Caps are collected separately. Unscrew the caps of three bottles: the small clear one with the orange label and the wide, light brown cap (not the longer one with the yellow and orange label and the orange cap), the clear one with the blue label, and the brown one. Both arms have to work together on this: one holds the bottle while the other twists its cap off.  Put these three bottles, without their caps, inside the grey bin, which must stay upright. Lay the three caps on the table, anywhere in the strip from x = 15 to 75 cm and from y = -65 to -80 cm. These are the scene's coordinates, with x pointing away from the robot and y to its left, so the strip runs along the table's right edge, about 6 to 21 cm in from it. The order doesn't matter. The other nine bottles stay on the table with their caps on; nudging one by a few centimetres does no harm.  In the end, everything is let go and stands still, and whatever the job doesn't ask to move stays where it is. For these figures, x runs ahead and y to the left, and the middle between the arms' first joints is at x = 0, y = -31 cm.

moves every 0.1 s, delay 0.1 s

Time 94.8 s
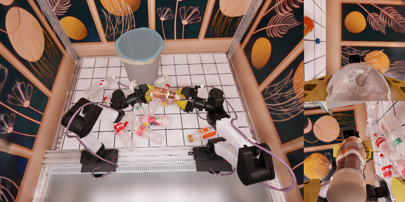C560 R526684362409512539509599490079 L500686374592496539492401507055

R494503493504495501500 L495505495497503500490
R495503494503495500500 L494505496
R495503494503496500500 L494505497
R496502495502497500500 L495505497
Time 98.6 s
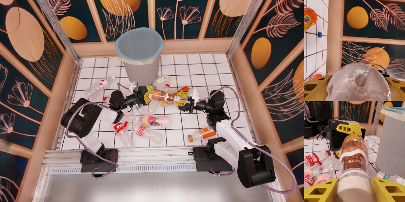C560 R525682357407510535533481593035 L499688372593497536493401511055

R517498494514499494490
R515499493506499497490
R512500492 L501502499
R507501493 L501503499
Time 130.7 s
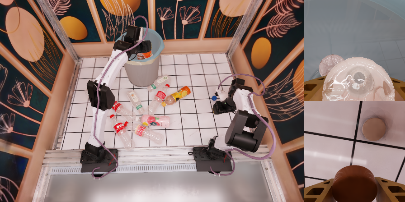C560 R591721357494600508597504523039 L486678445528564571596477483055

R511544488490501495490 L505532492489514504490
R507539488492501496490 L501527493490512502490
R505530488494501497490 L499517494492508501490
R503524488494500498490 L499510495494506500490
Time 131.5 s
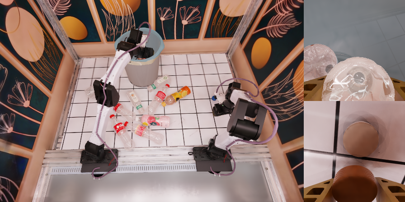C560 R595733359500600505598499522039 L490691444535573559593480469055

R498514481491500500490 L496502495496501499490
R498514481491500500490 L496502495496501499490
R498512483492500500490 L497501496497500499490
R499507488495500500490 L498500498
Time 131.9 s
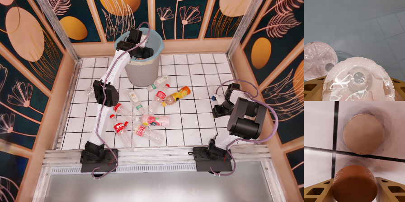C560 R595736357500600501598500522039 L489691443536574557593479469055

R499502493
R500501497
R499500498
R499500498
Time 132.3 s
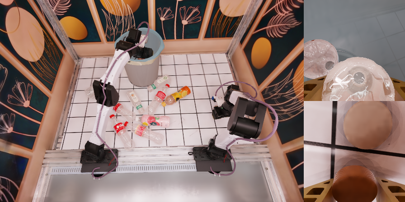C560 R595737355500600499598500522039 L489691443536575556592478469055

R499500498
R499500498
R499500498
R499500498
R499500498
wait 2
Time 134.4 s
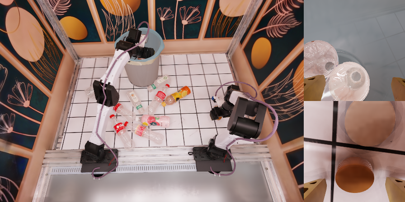C560 R594737354500600497598501522065 L489691443536574556592478469073

R501474503 L492467499508501499500
R502464507503500499500 L487449495512502499500
R503456510505500498500 L483421490518502498500
R503453508505500498500 L479399479523503499500
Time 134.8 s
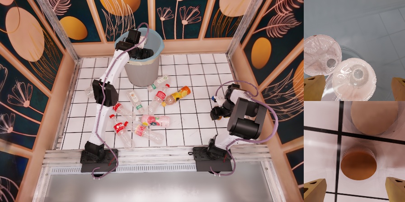C560 R594733353499600494598503522065 L487692442535576555593479470073

R502453505504500499500 L477388471525502500500
R501455503 L474395461523501502500
R500455502 L471409455520500504500
R500459502 L467431449515498507500
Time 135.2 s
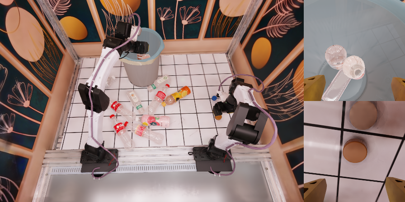C560 R595721355499600495598502522065 L480665432537565566592483465073

R500463501 L465444445512496509500
R499470501 L467457449510496509500
R500475501503500499500 L470466451508496508500
R500480503504500498500 L478477462505497507500
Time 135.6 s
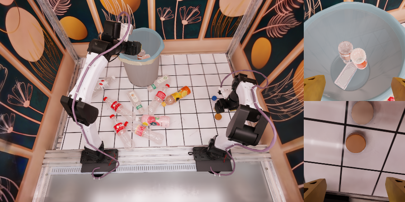C560 R595714354498600494598503522065 L472650417533561572594490466073

R501483504504500498500 L484485471503498507500
R501485506505500498500 L489490483503499506500
R502485507506500497500 L491495487502499505500
R502486508506500497500 L493493489503500504500
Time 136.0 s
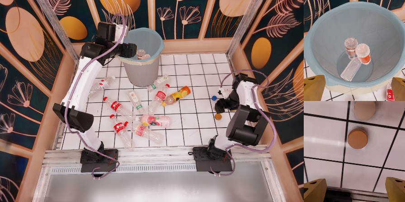C560 R594713353498600492598504521065 L468647411529561574595493468073

R502486508506500497500 L494489489504500503500
R502488507505500498500 L494486489504500503500
R502493504503500498500 L495486489504500503500
R501497501 L495487491504500502500
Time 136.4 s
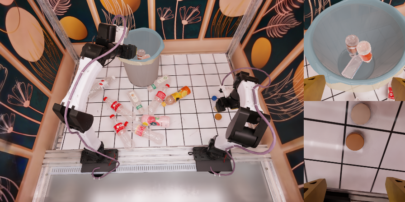C560 R595710355499600497598501522065 L467648410528561574595494469073

L498491494503500502500
L500498497
L502504500
L502506501
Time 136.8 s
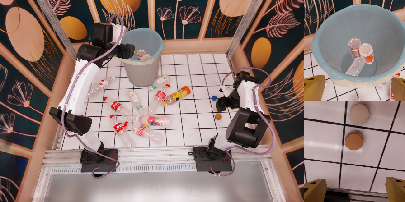C560 R595710355500600497598501522065 L465643408527559576595497469073

L502504502
L502503502
L502502502
L501502502
L501502502
L501502502
L501502502
L501502502
L501502502
L501502502
hold
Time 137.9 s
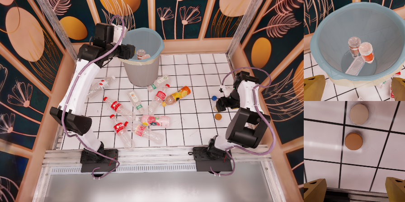C560 R595709355500600497598500521065 L466644408527559576595498468073

hold
hold
hold
hold
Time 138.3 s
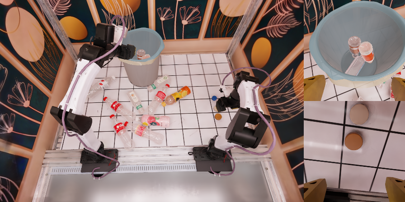C560 R595709355500600497598500521065 L466645408527560576595498468073

hold
hold
hold
hold
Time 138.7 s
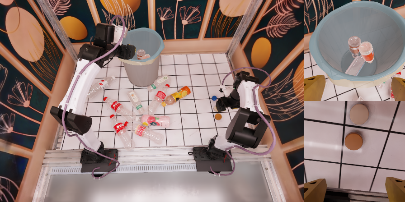C560 R595709355500600497598500521065 L466645408527560576595498468073

hold
hold
hold
hold
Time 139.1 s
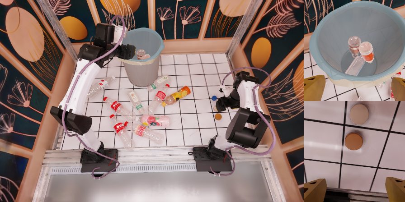C560 R595709355500600497598500521065 L466645408527560576595498468073

hold
hold
hold
hold
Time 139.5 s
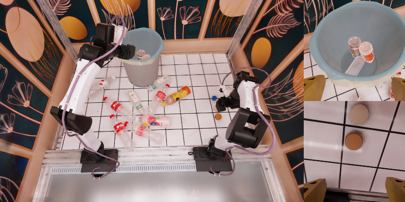C560 R595709355500600497598500521065 L466645408527560576595498468073

done
